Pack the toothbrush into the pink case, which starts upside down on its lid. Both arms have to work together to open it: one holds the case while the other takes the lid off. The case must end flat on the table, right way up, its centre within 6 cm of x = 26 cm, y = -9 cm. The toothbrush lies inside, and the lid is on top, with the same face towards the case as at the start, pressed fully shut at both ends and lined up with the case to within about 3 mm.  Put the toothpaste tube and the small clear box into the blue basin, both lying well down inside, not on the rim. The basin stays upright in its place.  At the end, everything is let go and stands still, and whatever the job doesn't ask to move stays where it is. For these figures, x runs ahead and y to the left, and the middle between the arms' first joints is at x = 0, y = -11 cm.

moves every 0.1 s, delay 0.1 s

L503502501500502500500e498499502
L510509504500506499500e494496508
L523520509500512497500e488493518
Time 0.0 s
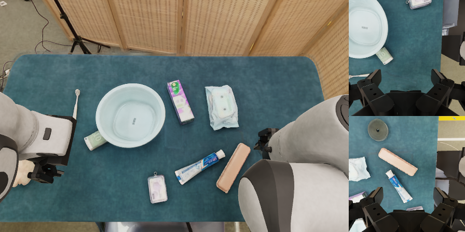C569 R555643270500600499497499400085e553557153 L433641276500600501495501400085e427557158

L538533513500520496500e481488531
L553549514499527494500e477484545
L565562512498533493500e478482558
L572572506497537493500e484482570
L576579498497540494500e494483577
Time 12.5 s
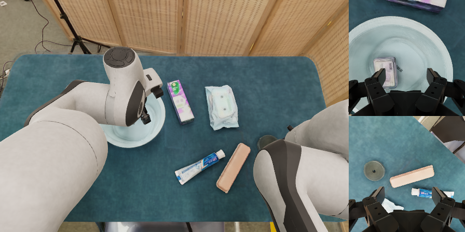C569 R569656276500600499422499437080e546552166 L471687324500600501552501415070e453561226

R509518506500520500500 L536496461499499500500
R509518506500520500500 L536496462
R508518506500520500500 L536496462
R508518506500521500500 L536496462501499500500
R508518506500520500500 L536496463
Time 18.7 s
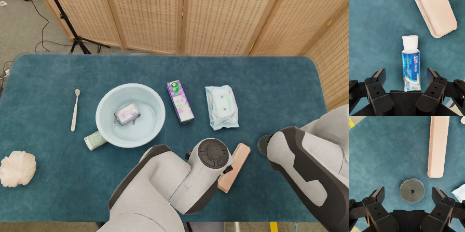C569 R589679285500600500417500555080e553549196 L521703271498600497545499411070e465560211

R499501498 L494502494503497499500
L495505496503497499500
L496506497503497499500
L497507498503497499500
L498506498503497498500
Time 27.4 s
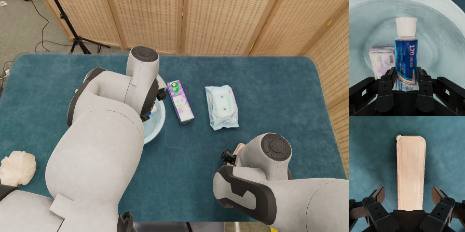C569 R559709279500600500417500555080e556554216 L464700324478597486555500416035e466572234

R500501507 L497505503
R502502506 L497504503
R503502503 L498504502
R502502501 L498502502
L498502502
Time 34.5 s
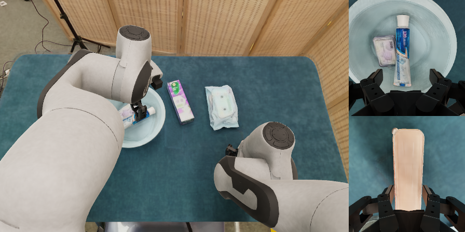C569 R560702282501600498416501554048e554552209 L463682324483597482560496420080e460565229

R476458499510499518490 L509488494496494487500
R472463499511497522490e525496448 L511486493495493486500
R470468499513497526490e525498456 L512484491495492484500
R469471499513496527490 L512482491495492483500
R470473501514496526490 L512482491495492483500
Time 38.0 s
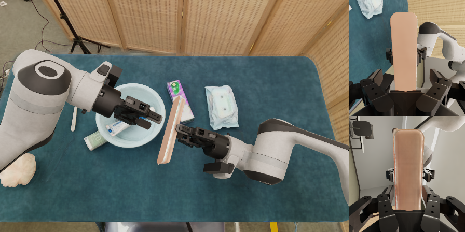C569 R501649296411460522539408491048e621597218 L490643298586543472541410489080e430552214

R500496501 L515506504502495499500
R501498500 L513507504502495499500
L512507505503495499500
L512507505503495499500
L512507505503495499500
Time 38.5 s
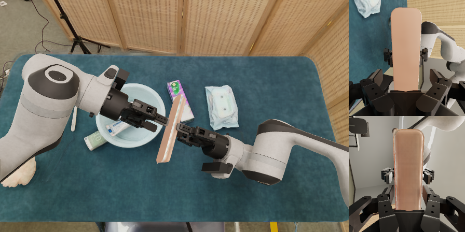C569 R501648297413457523542410489048e623600218 L494644296586542473541409490080e431552213

R499502499 L510506506503496499500
R498502499 L507505506503496499500
R498502499 L504504507503496499500
R498502499 L503504508503495499500
R498502499 L503504508503495499500
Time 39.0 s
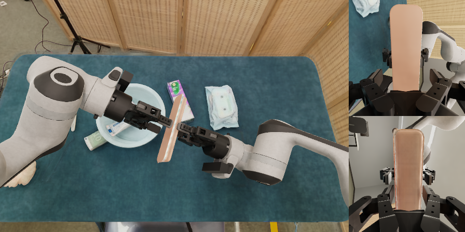C569 R501648297413457523542410489048e623600217 L496645296586542472541409490080e432552213

R498502499 L503504508503496499500
R498502498 L502503506503497499500
R498501498 L501502504503498499500
R498500499 L500501502
R499500499
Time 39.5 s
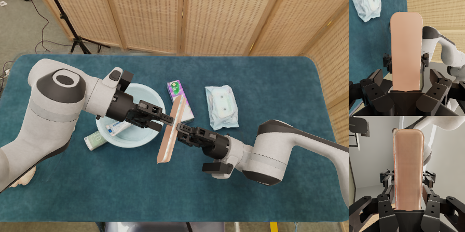C569 R501648297413457523541410489048e623600217 L497646298588542477541409490080e432552213

L498499500
L498498500
hold
hold
hold
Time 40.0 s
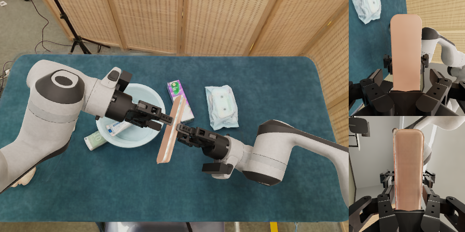C569 R501648297412458523541409489048e623600217 L497646298588542478540409489080e431552213

hold
hold
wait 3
L501502497
L502503495
L502503495
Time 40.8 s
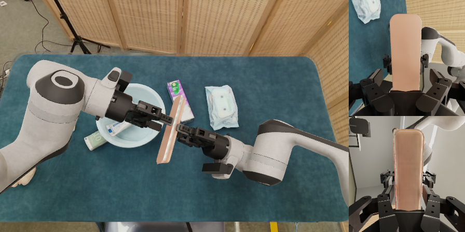C569 R501648296412458523540409489048e623599217 L497646297588542478540409489080e431552213

L502502497
hold
hold
L501500500501500500460
L501500500501500500460
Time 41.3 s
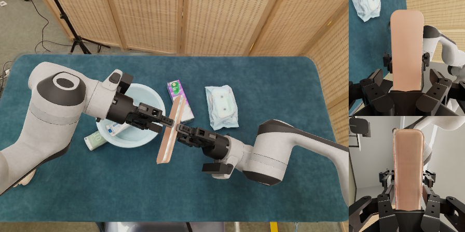C569 R501648296412458523540409489048e623599217 L497647296588542477540409490079e431552213

L501500500501500500460
L501500500500500500460
L501500500500500500460
L501500500500500500460
L501500500500500500460
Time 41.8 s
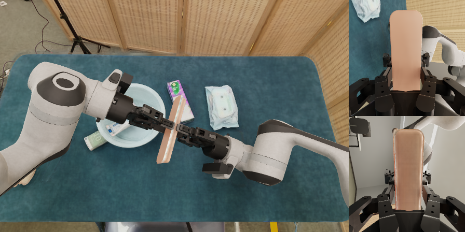C569 R501648296412458523540409489048e623599217 L497647296588542477540409489048e431552213

L501500500500500500460
R502500500 L497498501500500500460
R505501499 L493497502
R507503499 L490495503
R510504498 L486493503
R512505498 L482491505
R514506497 L478489505
R517507496 L468484508
R519508496 L458480511
R520508496 L455492502502500508490
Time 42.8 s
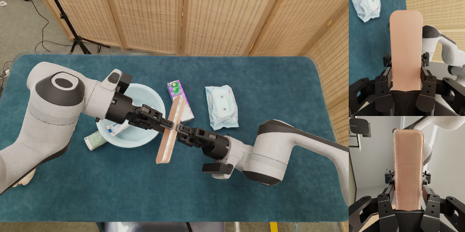C569 R501648296412458523540409489048e623599217 L496646296588542477540409489048e430552212

R520508498 L455505494504500516490
R515504497 L467519480504500522490
R509501495 L479528470504500525490
R506500494 L485532465504499526490
R505499494 L485534464504499527490
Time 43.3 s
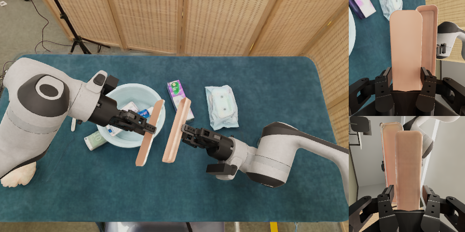C569 R504651297412459525540409490048e624599215 L483652294577561481559421482048e423550205

R505500496 L484534465505499527490
R504500498 L482533467505498527490
R503500499 L481534468506498527490
L479534469506497527490
L478535469506497527490
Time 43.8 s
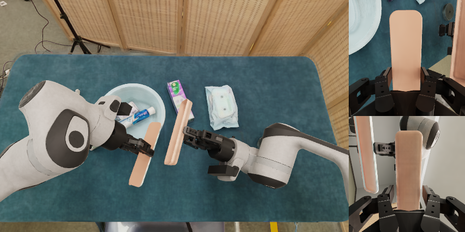C569 R506650295412458523541409489048e624599215 L480665283554583485579444476048e418550195

L478535470506497527490
L478536471507497527490
L478537472507496527490
L483526481505496520490
L484529484504496517490
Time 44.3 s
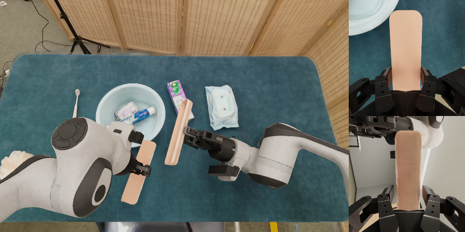C569 R506650295412458523541409489048e624599215 L474678271524597493593475472048e419550188

L484533488504496516490
L484536489504496516490
L487544492502497513490
L491550496501497510490
L493549500500497507490
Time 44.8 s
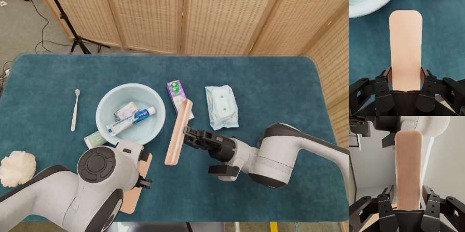C569 R506650295412458523541409489048e624599215 L470690264505600500596495472048e426549190

L494549502499497505490
L496545504498497504490
L497540504498497503490
L498535505498497503490
L499529506498497502490
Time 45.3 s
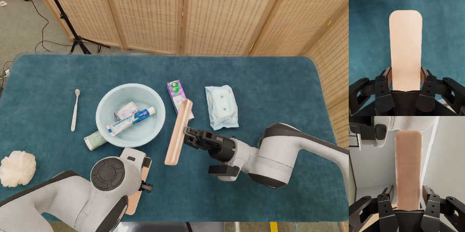C569 R506650295412458523541409489048e624599215 L469703263502600501596498472048e435550203

L500522507498497502490
L501519507498497502490
L501517506498497502490
L501515506499497501490
L501515505499497501490
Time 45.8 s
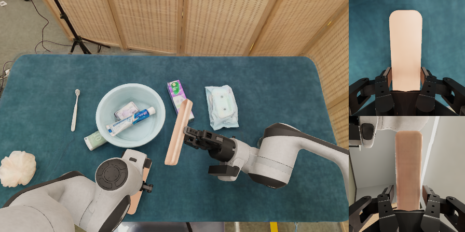C569 R506650295412458523541409489048e624599215 L468710263501600501596499472048e440552212

L501514505499497501490
L500514504498497501490
L500513505498497501490
L501512505498497501490
L501512505498497501490
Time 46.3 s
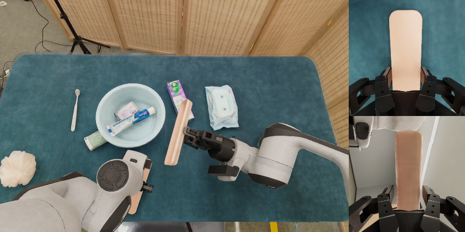C569 R506650295412458523541409489048e624599215 L468712263501600501596499472048e441553214

L500511505498497501490
L500511505498496501490
L500510505498496501490
L500509505498497501490
L500508505499497501490
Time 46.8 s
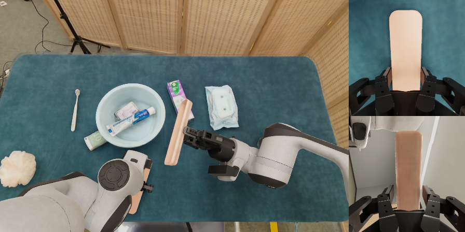C569 R506650295412458523541409489048e624599215 L469713263501600501596500472048e442554216

L500508505499497501490
L500507504499497501490
L500506503
L499503502
L499502501
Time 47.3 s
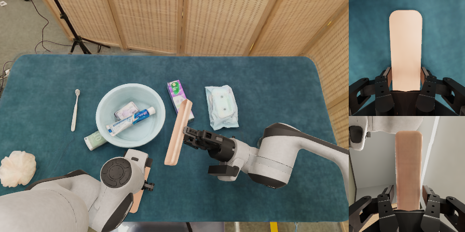C569 R506650295412458523541409489048e624599215 L469714264500600500597500474048e443555218

L499502501
L499502501
L499501500499500500520
L499500500499500500520
L499500500499500500520
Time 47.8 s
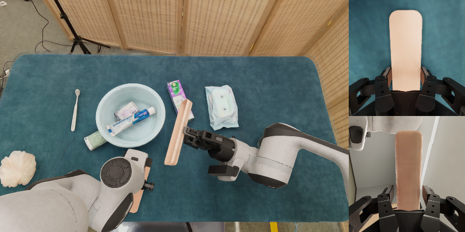C569 R506650295412458523541409489048e624599215 L469714264500600500597500475051e443555218

L499499499500501501514
L500480498500501500506
L501460498
L504442505498501495500
L507428511497501489500
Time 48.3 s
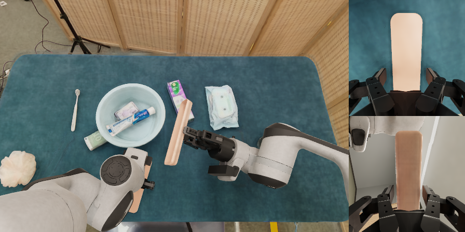C569 R506650295412458523541409489048e624599215 L469712265500600499597500476068e441554216

L512426518496502482500
L516431520494503476500
L519437520493504473512
L521443521493505472512
L523445522493505472510
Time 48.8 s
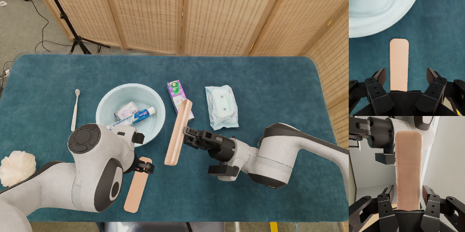C569 R506650295412458523541409489048e624599215 L472690276522597495595477479074e429549200

L525446524493505472500
L526446525493505471500
L526445526493505471500
L525446527494505471500
L525448528494505472500
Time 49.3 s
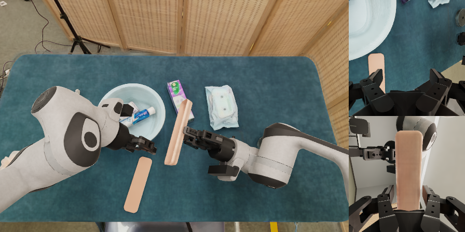C569 R506650295412458523541409489048e624599215 L478673286550586488584449482080e425549200

L525449529494505472500
L525450530494505472500
L525450530495505472500
L526451531495505471500
L533465522496505476500
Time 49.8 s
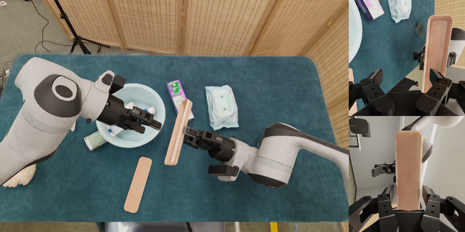C569 R506650295412458523541409489048e624599215 L487653299577561482560420489080e428551209

L536478513498505481500
L536489505499505486500
L533495497500505490500
L528496493501504493500
L523495491502504494500
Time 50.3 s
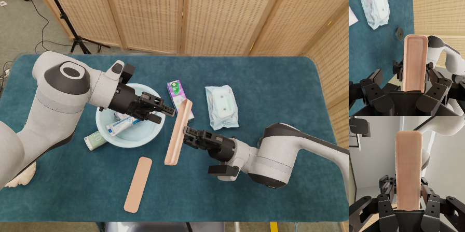C569 R506650295412458523541409489048e624599215 L498650305586546479545411493080e435554218

L518493491503504495500
L515492492503503496500
L514492492503503496500
L514493493503502496500
L514494493503502496500
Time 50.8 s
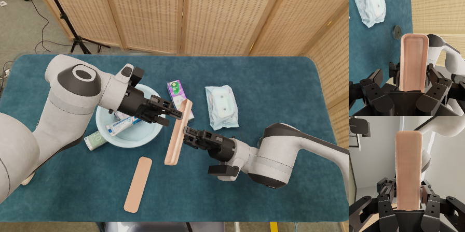C569 R506650295412458523541409489048e624599215 L503651303587544477544410493080e438554220

L513495493503502497500
L510494494504502497500
L508493494504502497500
L506491495504502496500
L505491495503502496500
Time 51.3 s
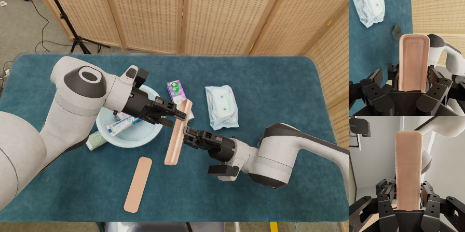C569 R506650295412458523541409489048e624599215 L505652303586545477544411492080e439555220

L505491495503502496500
L504491494502501497500
L503492494502501498500
L501493495
L499494495
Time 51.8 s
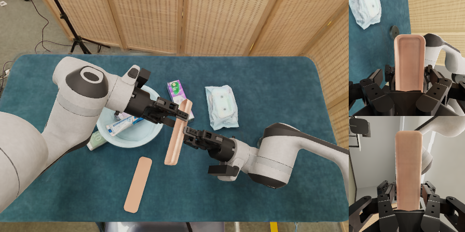C569 R506650295412458523541409489048e624599215 L507651302587543477542410489080e439555220

L497496496
L497498497
L497500499
hold
hold
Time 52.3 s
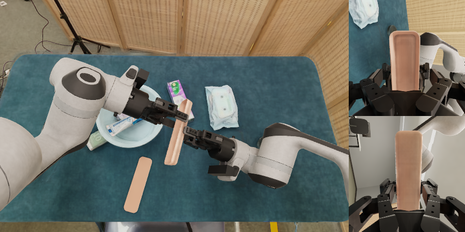C569 R506650295412458523541409489048e624599215 L507649301588542477541409489080e437554218

L501502500
hold
hold
L500502501
L499502502
L499502502
L499502502
L500502501
L500502501
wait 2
L500501501
L499501502499500500500
L500501502
L500501502
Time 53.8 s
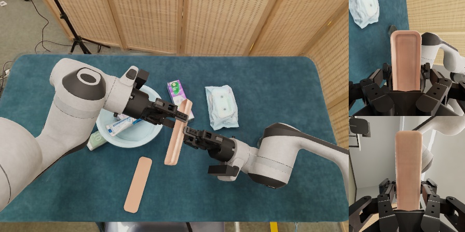C569 R506650295412458523541409489048e624599215 L507650301588543477541410489080e437554218

L500500502499500500460
L500499502500500499460
L500498502500500499460
L500498502500500499460
L500498502500500499460
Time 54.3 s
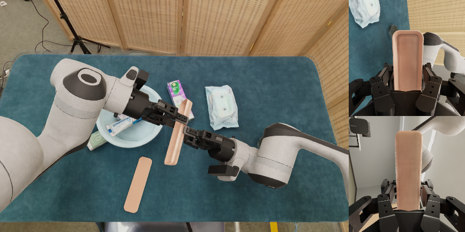C569 R506651295412458523541409489048e624599215 L506650301587543477541410489055e438554219

L500499501500500499460
L500499501499500499460
L500499501499500499460
R500500500500500500528 L500499501499500499460
R500500500500500500528
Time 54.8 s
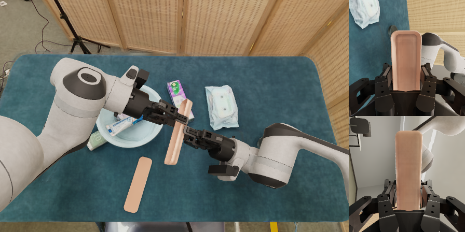C569 R506651296412458523540409489048e624599215 L507650302587543477541410489048e438554219

R500500500500500500528
R501501500500500500520
R514507497500499499510 L495496500500500500490
R528513493500499498500 L489494500501501502490
R536516491500499497500 L485494500
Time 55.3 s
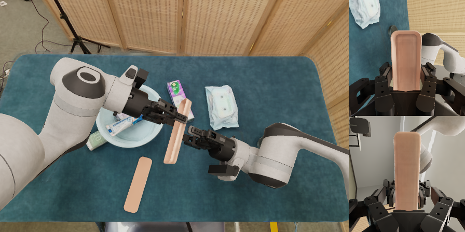C569 R506651296412459524540409489076e624599214 L506650302588542477541409490048e438554219

R542515489498496489500 L484505490503501510490
R543511488497494482500 L485517480504501517490
R539507487496491475500 L489526472506501523490
R533503486495489471500 L492530465507500526490
R527502485494488468500e442416479 L495530462507499527490
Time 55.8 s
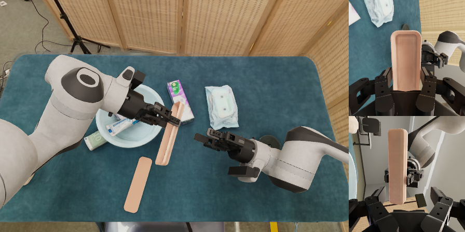C569 R521654295408470524529405489076e622592205 L500656301580555478553417486048e437553217

R524504483493487467500e435419483 L494530461508499527490
R523507483492488466500 L493529462508499526490
R525509483492489467500 L491529463509499526490
R527509483491489467500 L490529465509498526490
R529509484491490467500 L491529466510498526490
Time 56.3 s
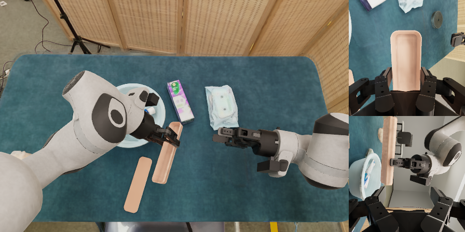C569 R530652294401500517499400493076e608571197 L499669291560577481575437480048e434551209

R530510485491490467500 L491528467510498526490
R530511485490490467500 L492527468511499526490
R530512485489491467500 L492527470511499525490
R530512485489491467500 L493527471512499524490
R523511487490494477500 L494530473512499523490
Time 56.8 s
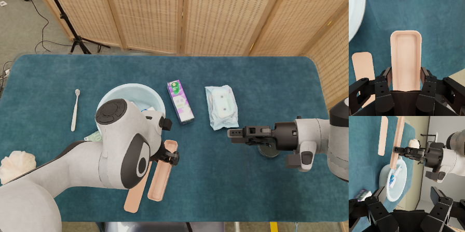C569 R541652292408539507460408495076e586556192 L495683278527595487592471476048e435550206

R515511490492496486500 L495533474512499522490
R508511492494498492500 L498527482510499516490
R504512492494498495500 L501531488509499511490
R503511492494499495500 L502534494508500507490
R502511493494499496500 L502535497507500505490
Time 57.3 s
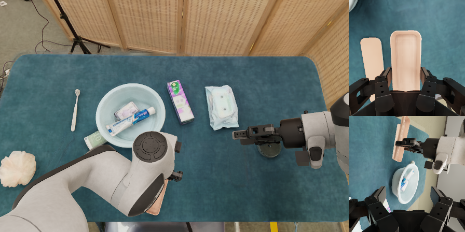C569 R545652291414551503448414496076e581554190 L492695269502600495597496474048e440551207

R502509494495499497500 L504534498506500503490
R501507495497499498500 L507529500505500501490
R500503496 L509524501505500499490
R499500497 L511518502505501498490
R499498499 L512514502505501498490
